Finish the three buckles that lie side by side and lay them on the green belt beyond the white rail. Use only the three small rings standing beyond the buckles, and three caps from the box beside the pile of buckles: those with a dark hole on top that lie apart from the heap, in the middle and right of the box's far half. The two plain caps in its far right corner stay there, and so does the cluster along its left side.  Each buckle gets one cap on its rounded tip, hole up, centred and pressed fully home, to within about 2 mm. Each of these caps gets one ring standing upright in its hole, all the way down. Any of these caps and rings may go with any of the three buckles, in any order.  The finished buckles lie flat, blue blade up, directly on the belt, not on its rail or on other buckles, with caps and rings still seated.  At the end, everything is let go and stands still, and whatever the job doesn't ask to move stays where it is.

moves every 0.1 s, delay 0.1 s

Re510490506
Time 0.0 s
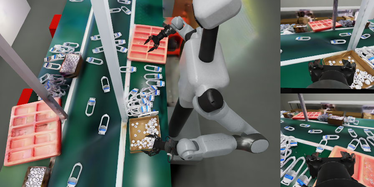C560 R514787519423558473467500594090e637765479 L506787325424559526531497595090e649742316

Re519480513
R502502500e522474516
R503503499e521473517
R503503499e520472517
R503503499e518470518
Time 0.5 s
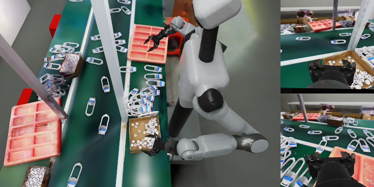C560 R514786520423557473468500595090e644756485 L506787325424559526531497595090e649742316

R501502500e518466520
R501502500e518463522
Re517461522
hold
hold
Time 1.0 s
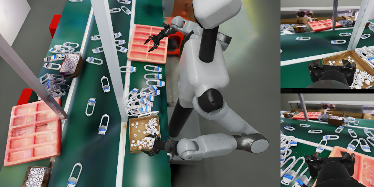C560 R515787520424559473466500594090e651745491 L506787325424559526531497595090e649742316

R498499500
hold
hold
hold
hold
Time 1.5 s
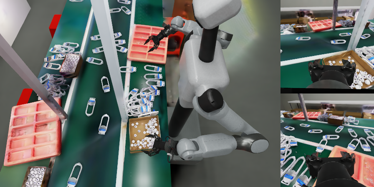C560 R514787519423558473467500594090e652741493 L506787325424559526531497595090e649742315

hold
hold
R498507489501503493460 L497509507498507498460
R496515477501507487460 L494517514496515496460
R494514466502506485460 L492521516496517495460
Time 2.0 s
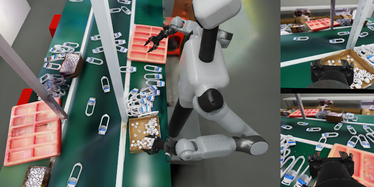C560 R514791516428566478474503596060e651735498 L505790328429562533541499591060e644741308

R494514465502505485460e495446549 L492521515496517495468e467487445
R493513466502505486472e481403581 L492522515495517495480e462483445
R503525463502504480485e456395589 L494524514495517495491
R504528458502504478500e432417581 L493523515495517495500
R502526457502504478500e417448567 L492522515495517495500
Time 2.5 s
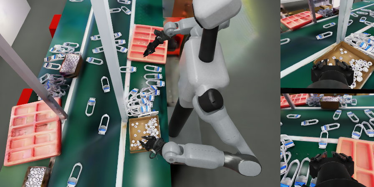C560 R511796505442581489489506599021e642714518 L501799336445570545564501576029e628736286

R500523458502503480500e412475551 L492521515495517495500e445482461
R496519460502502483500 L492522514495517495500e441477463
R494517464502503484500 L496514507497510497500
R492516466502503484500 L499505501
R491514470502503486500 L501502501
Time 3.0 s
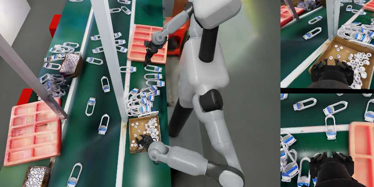C560 R512808488472596496504506600021e601701540 L498808342462577552581501558029e605730271

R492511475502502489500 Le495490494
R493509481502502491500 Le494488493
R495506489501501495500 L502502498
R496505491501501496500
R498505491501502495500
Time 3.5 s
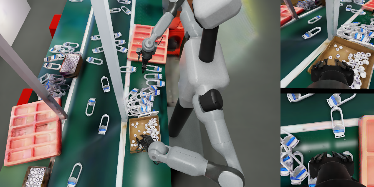C560 R509812478488599498511503599021e570697541 L499808342462577552581501558029e604727269

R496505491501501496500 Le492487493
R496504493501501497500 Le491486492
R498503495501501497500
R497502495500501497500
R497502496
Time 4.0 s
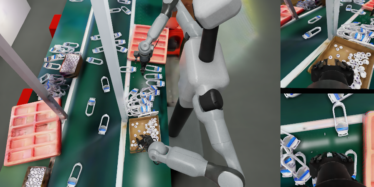C560 R509814474496600500514501599021e560696538 L499808342462577552581501558029e603724268

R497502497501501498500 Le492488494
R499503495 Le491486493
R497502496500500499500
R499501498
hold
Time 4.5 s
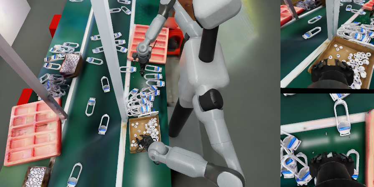C560 R509816473499600500516500599021e555696536 L499808342462577552581501558029e601722267

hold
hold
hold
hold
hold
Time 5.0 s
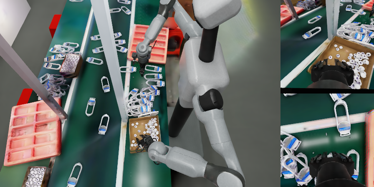C560 R508816473499600500516500599021e556696537 L499808342462577552581501558029e601721266

hold
R495498500501500507500
R491497500503499515500
R495497498502499517500
R498498498502499517500
R498499500502499517500
R499501498501498516500
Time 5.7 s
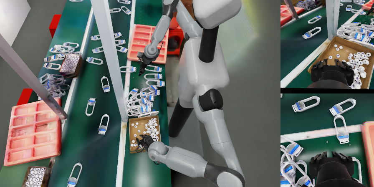C560 R501814473469595505514499599021e561698539 L499808342462577552581501558029e601721266

R499502499501499516500
R499502500502499516500
R500504499502499515500
R500505499502499516500
R500506498502498516500
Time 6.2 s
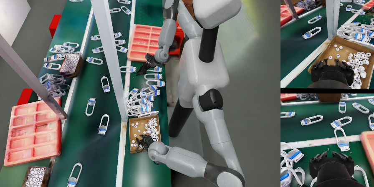C560 R495812473439579507513500599021e564702539 L499808342462577552581501558029e601721266

R500509499502498515500
R499510500502499514500
R500510499502499511500
R501509498502498509500
R501506499501499505500e503514499
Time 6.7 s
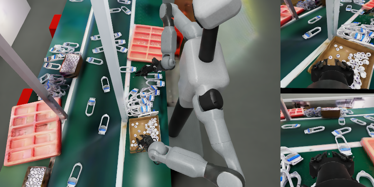C560 R492814473419558508510500599021e556710536 L499808342462577552581501558029e601721266

R501506500501499504500e508514501
R498502502500500507500
R499504504501500508500
R498504500501500508500
R499504499501500505500e511516500
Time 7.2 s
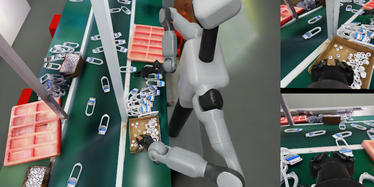C560 R490815474411546508509500600021e556718534 L499808342462577552581501558029e601721266

R501503498e514509503
R503502504
R501501503
R500500502
hold
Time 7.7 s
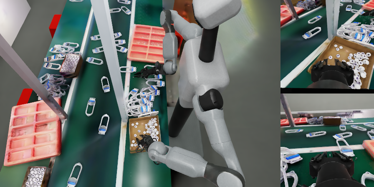C560 R490816473411545508509500600021e558722534 L499808342462577552581501558029e601721266

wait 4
R497505501
R495509502
R494509500e508506501
R496506499e512506503
R500507502
R502507501
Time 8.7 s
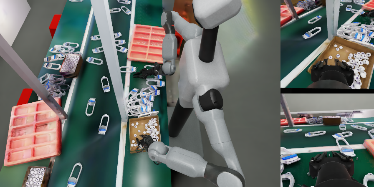C560 R488818474411544508509500600021e560724534 L499808342462577552581501558029e601721266

R500506498
R500504497e510505502
R500504498e513505502
R502505501
R502506501
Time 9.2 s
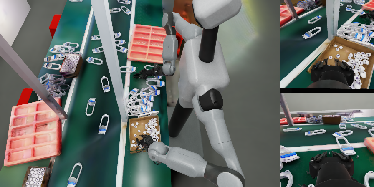C560 R488821474411544508509500600021e563726534 L499808342462577552581501558029e601721266

R500504499
R499502497e506502501
R500501497e506502501
R502501499
hold
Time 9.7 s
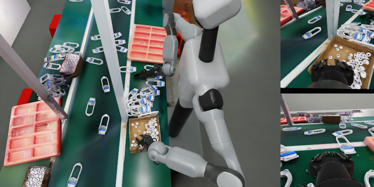C560 R488822474411544508509500600021e564727534 L499808342462577552581501558029e601721266

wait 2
R501501499499500499495
R501501500499500499495
R501501500500500500492
R501501501500500500493
R500500500500500500494
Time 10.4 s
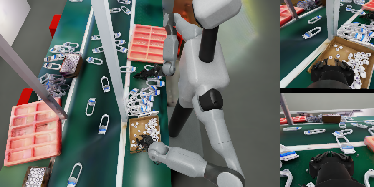C560 R489822474411545508509500600013e564727534 L499808342462577552581501558029e601721266

R500500500500500500495
R500493500500500500495
R500486500500500500495
R501487501500496494500e519477512
R502492502500492487500e526463516
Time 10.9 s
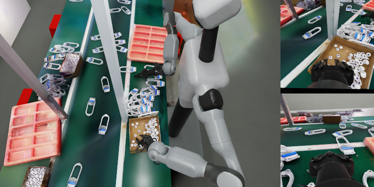C560 R489820473412547506507500600004e566724535 L499808342462577552581501558029e601721266

R501489508500492486500
R499486508500491487506
R498486507501491487500
R497487508502492487500
R496487506502492488500
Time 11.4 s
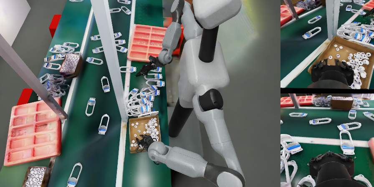C560 R494820474431572492489500599004e578707541 L499808342462577552581501558029e601721266

R495487506502491488500
R496488505503491488500
R495488505504492489500
R496491504504491488500
R495492503505490488500
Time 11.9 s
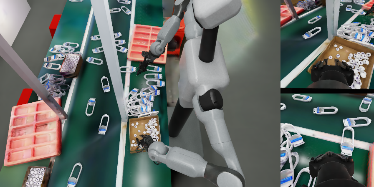C560 R497818476455588487472500596004e582702542 L499808342462577552581501558029e601721266

R493493502505491488500
R494494500505491488500
R494495500506490488500
R497494505509488486500e421429478
R496491514512486484500e409414465
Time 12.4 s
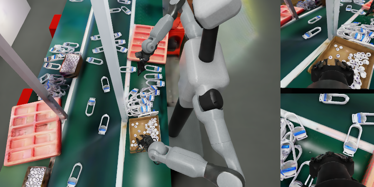C560 R500818473478596486459504591004e570698539 L499808342462577552581501558029e601721266

R495489526516485483500e404405450
R490487534519485485500e410409436
R484489527518486490500
R495497509513487489500
R500501505511488488500e444467423
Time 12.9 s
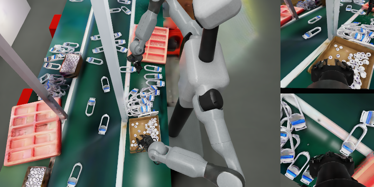C560 R501816478506600503442501581004e534669517 L499808342462577552581501558029e601721266

R500501505512489490500e452475421
R499501507512489491500
R500501503508491493500
R499502503508492494500e477497440
R502502503510491492500e476500427
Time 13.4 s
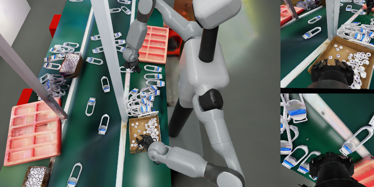C560 R502817480522595520430501572004e514660487 L499808342462577552581501558029e601721266

R499501504509491493500
R498501502504495497500
R498501501
Re499499494
Re499499494
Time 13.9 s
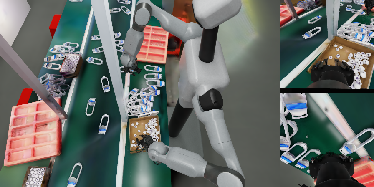C560 R503818481527592530425500566004e508661469 L499808342462577552581501558029e601721266

hold
hold
hold
R499503499
R500507499
R501508500
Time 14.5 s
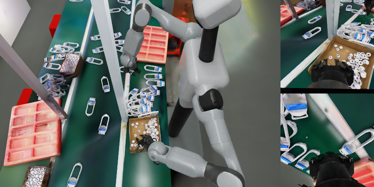C560 R502819481526592530425500566004e508661468 L499808342462577552581501558029e601721266

R501508500e496505491
R500506500e497504490
R500503501
R500502500
R501502500
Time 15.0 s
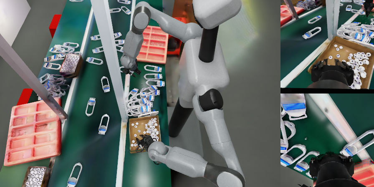C560 R502821481526592530425500566004e507663466 L499808342462577552581501558029e601721266

R501502500500500500517
R501502500500500500517
R501501500500500500512
R500501501
hold
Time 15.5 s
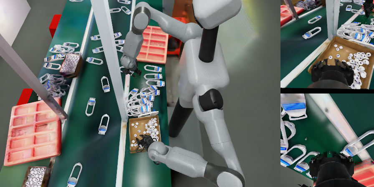C560 R502821481526592530425500566019e507664466 L499808342462577552581501558029e601721266

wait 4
R500493500
R500487500
R500489500
R501496500
R502499500
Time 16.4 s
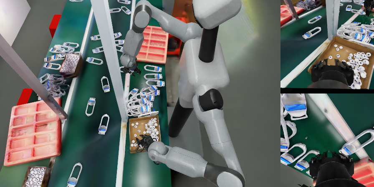C560 R502818481526592530424500566019e508661466 L499808342462577552581501558029e600721266

R502499500
R502499500
R502500500
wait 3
R501500500497507503500 L495508506
R501500499494514506500 L491516511
R500499502494517508500 L490520513
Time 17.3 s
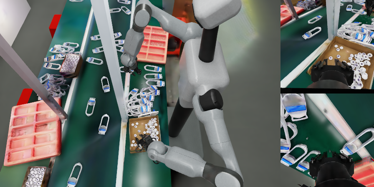C560 R503819480526593526429500570019e509660468 L497810343462577552581501559029e598722266

R500499502494517508500 L490521513e480515502
R501499502494517508500 L493517508e486512502
R500499502494517508500 L497512504
R501499501495517509500 L499508501
R501499501495517509500 L500507500
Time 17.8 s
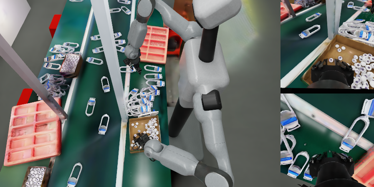C560 R502819480516598509453499588019e515656482 L494818348462577552581501558029e591727267

R502499501496516509500 L500505500
R501499502497517510500e520499537 L500503501
R503499501497517508500e521502539 L500501501500500499480e494495497
R502499497496518506500 L500501501500500499480e493493497
R500499498498519504500 L500501500500500500487
